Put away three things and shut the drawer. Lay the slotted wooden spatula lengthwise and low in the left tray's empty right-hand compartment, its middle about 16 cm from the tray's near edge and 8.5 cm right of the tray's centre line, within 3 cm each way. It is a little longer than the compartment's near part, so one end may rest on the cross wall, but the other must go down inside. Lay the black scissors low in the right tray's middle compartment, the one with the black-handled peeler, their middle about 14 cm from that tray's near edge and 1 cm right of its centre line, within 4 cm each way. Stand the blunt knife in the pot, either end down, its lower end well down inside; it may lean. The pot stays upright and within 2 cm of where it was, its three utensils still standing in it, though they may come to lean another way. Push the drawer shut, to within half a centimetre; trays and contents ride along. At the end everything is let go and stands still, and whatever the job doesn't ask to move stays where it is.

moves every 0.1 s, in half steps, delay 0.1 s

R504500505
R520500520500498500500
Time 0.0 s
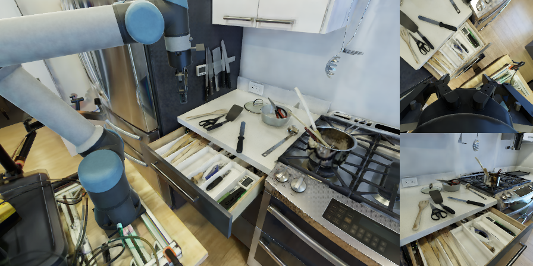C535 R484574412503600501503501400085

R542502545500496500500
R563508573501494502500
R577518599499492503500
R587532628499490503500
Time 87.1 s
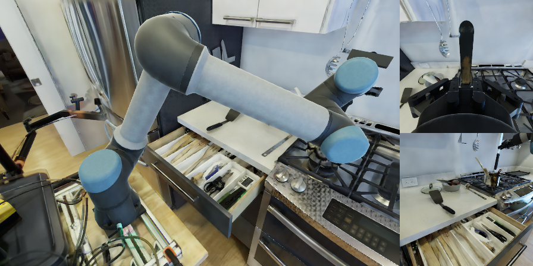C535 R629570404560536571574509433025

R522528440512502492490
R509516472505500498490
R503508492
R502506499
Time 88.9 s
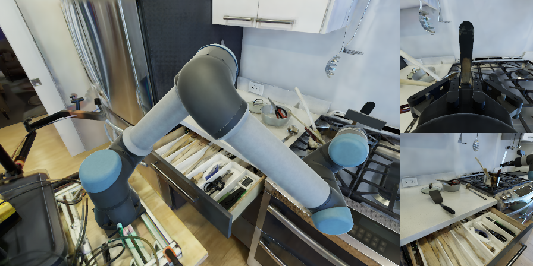C535 R632602397561531573574511433025

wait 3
R500500500
R500502500
R500504500
R500506500
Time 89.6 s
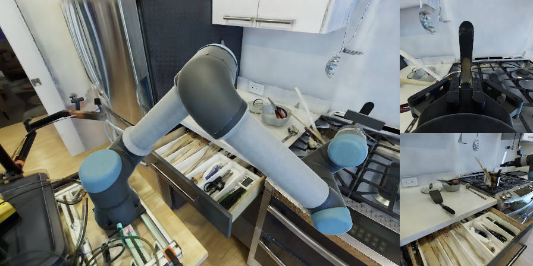C535 R632602397561531573574511433025

R500506500
R500508500
R500510500
R500512500
R500510500
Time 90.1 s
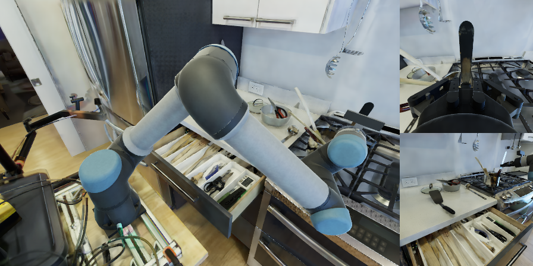C535 R632603397561531573574510433025

R500510500
R500512500
R500512500
R500512500
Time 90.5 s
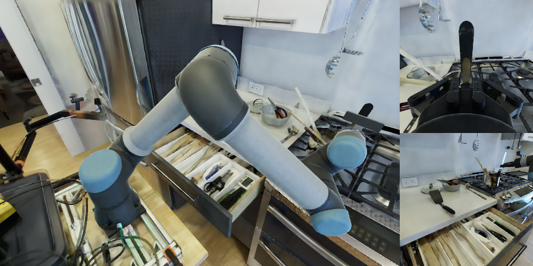C535 R632604397561531573574510433025

R500510500
R500512500
R500512500
R500512500
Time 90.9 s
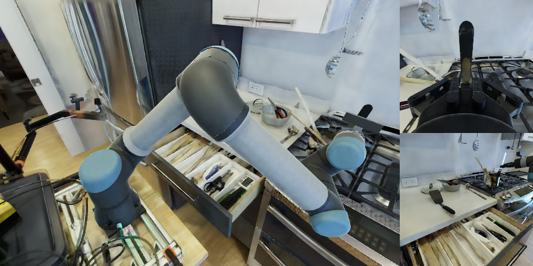C535 R632605397561531573574510433025

R500510500
R500510500
R500500500
hold
hold
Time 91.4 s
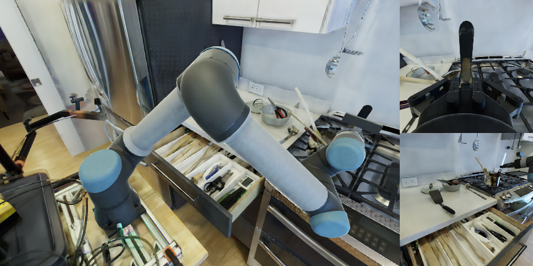C535 R632604397561530573574510433025

hold
hold
R500504500500500500540
R500504500500500500540
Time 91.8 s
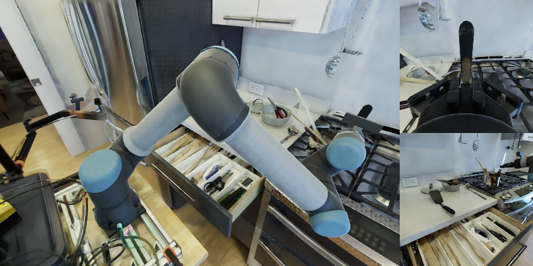C535 R632605397561531573574510433025

R500502500500500500540
R500500500500500500540
R500500500500500500537
R500500500500500500524
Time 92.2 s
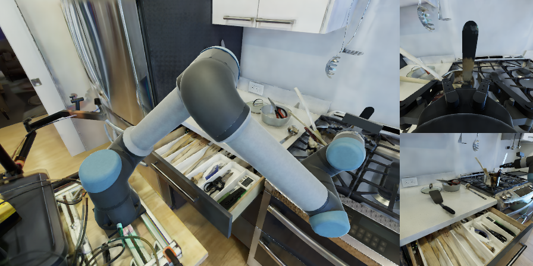C535 R632605397561531573574510433074

R500500500500500500511
hold
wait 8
R478478475
R458454449
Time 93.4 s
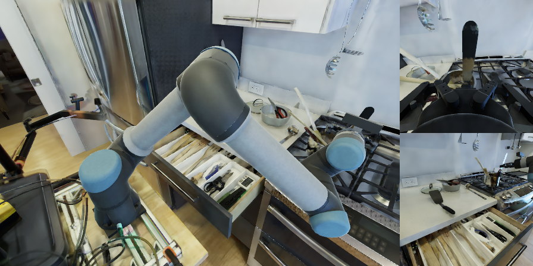C535 R631605396561531573574511433085

R440434428
R440432428
R440432428
R441430430
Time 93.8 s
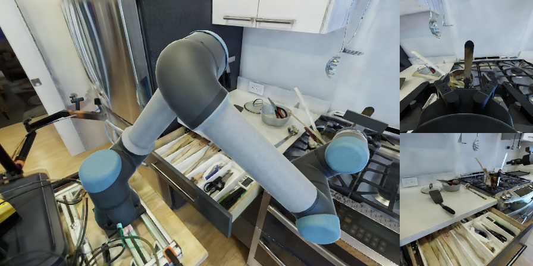C535 R621594383561531573574511433085

R432428445491500504500
R421428461485500511500
R446452482486500508500
R476476491495500502500
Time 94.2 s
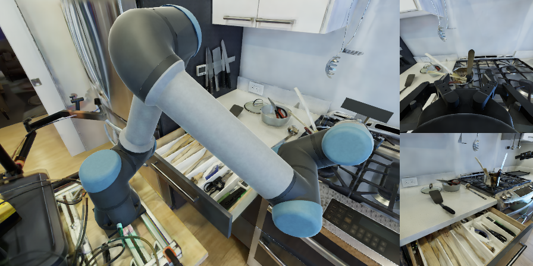C535 R608582375559538571573510433085

R499496498
R499494498
R500494500
R500494500
R500496500
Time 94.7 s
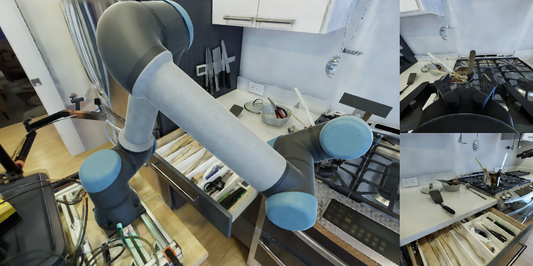C535 R608582375560538571573510433085

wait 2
R495508498498502501500
R481540496492504506500
R455588492482508514500
R424636488473512523500
R389670486465514531500
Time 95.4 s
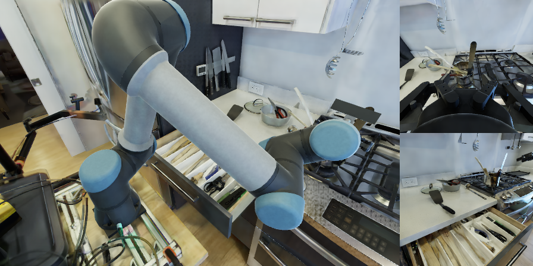C535 R601595374559549564570509429085

R352692482457512537500
R315702482452508541500
R282702481450504544500
R256690481449500547500
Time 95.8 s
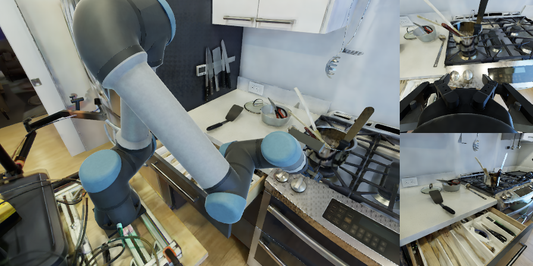C535 R570631370547577542563504423085

R242666481450494546500
R240638482452490545500
R256608483460488542500
R288578485466488537500
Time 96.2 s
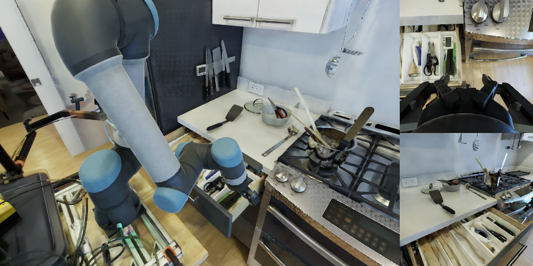C535 R524658367520596517566499425085

R335552488475490528500
R396530492484494518500
R453512497492496508500
R487504501
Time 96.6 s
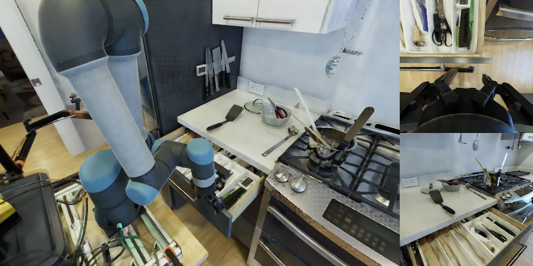C535 R502665365506600506570500428085

hold
hold
hold
hold
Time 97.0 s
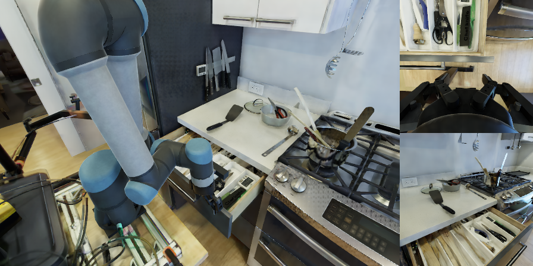C535 R502665365507600506570499429085

R499508503501500502460
R501516502502500499460
R501522502502500499460
R503522501502500499460
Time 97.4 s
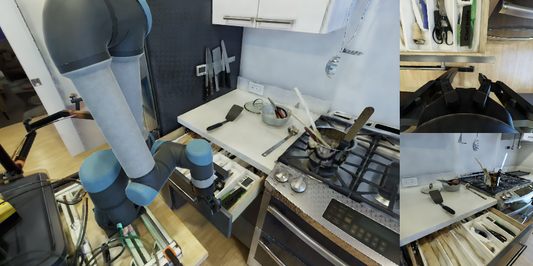C535 R502667365507600506570500429051

R502522504502500499460
R502522504502500499460
R502524504502500499475
R503522501502502499490
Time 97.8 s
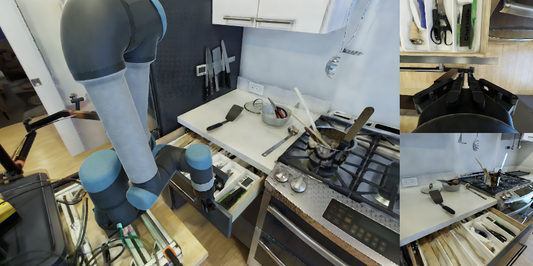C535 R502671366507599507570500429001

R503522503
R503522503
R504522505
R503522503
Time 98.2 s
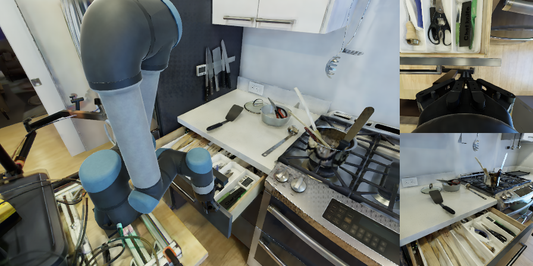C535 R503675366508599508570500428001

R508518508
R510516509502500499499
R514514511
R513514510
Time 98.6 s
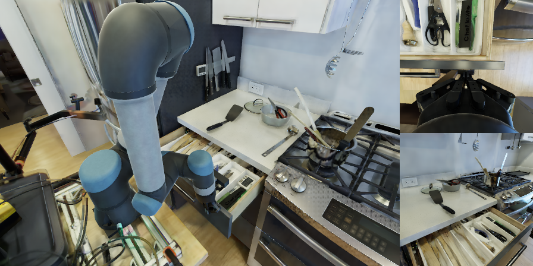C535 R504677368508599509570500428001

R511510510
R510504509
R510500507
R509502505
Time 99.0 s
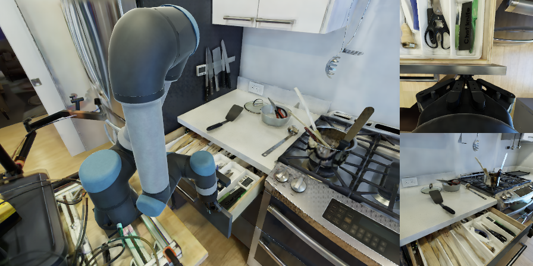C535 R506679369508599509570500428001

R510502507
R510502507
R510500509501500497499
R510502509
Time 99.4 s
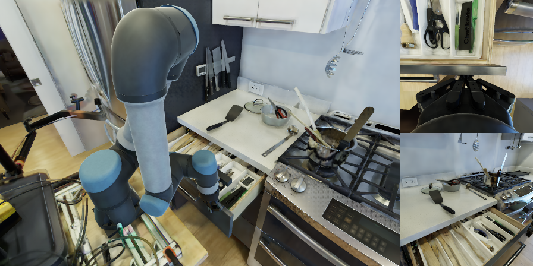C535 R507679371509599509570500428001

R514502511
R515504513
R515504513
R515504513502500499499
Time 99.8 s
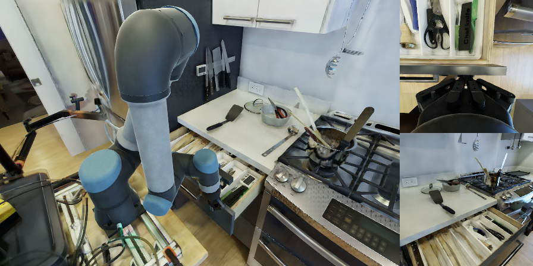C535 R509679373510599509570500428001

R515504515
R516504517504500498499
R516504517
R515504515
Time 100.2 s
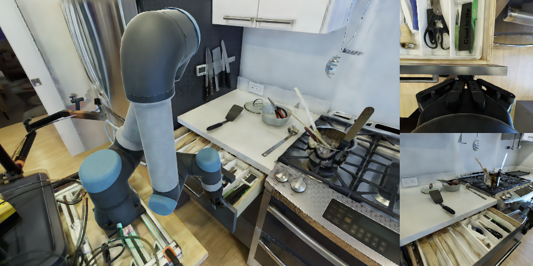C535 R512680375510599510570500428001

R517504514501500497499
R517504514
R518504516503500497499
R516504517
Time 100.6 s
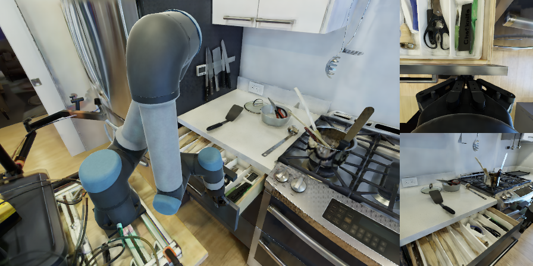C535 R514680378512599511570499429001

R516504517
R518504516504500498499
R518504516
R515504515
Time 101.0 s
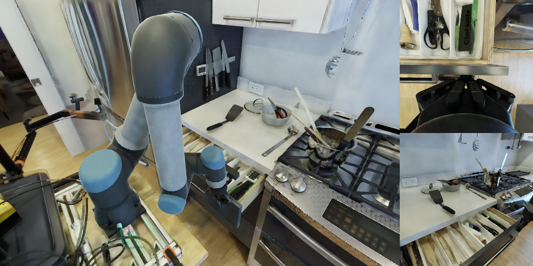C535 R517681381513598513570500429001

R515504515501500497499
R515504515
R518506516503500497499
R518504516
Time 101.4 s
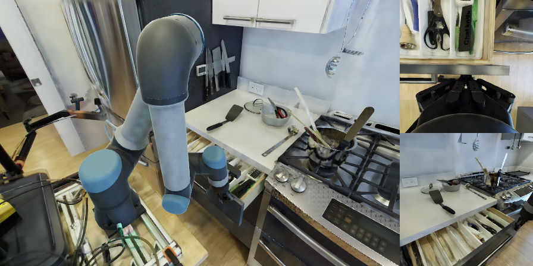C535 R520681383514598513570500429001

R517504514504500498499
R517504514504500498499
R518504516
R516504517503500497499
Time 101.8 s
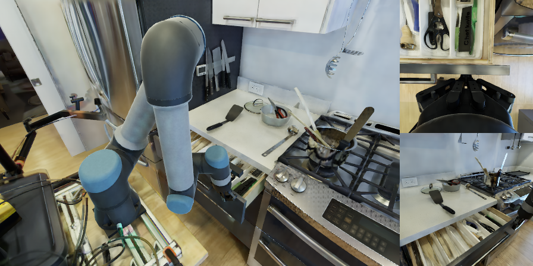C535 R523682386515598515570500429001

R516504517
R515506515503500497499
R518504516503500497499
R515504515
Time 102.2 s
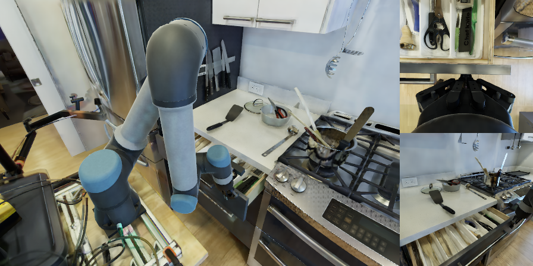C535 R525682388517597517570500429001

R518504516503500497499
R518504516505500496499
R519504518505500496499
R516504517
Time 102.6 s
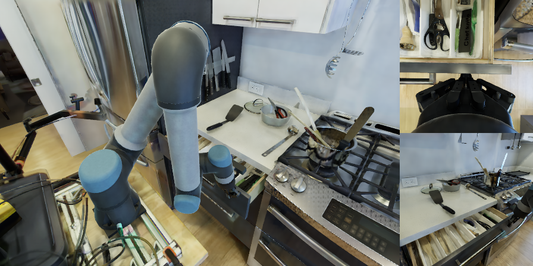C535 R528683391519596519570500429001

R516504517504500498499
R517504514
R518506516505500496499
R517506514
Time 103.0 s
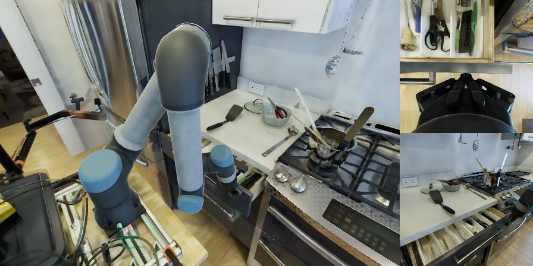C535 R531683394521596520570500429001

R515506515505500496499
R516504517
R517504519505500496499
R516504517
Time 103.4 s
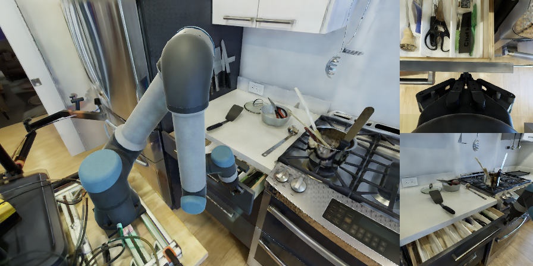C535 R533684396523595522570500429001

R515504515505500496499
R518504516
R518504516505500496499
R518504516
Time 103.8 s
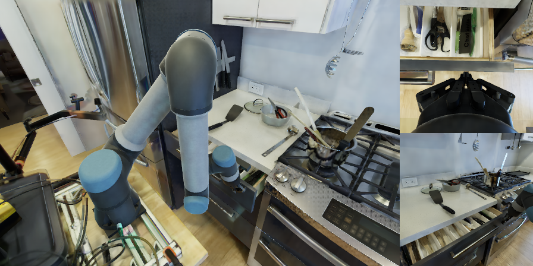C535 R536685399525594524570500429001

R515506515505502496499
R518506516
R516506517505500496499
R516504517
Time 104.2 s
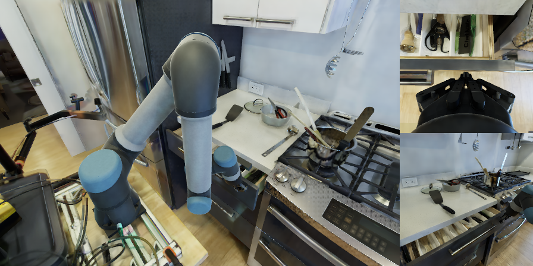C535 R539685402527593526570500428001

R515504515505500496499
R518504516505500496499
R518506516507500495499
R518506516505500496499
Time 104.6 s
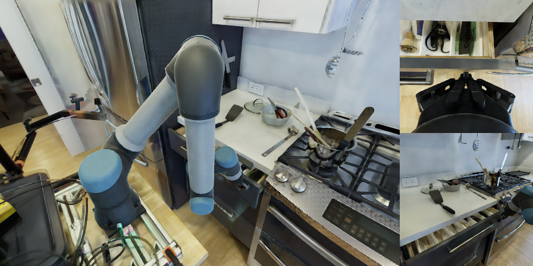C535 R542686404529591529570500429001

R515506515505500496499
R516504517
R516504517505500496499
R516504517505500496499
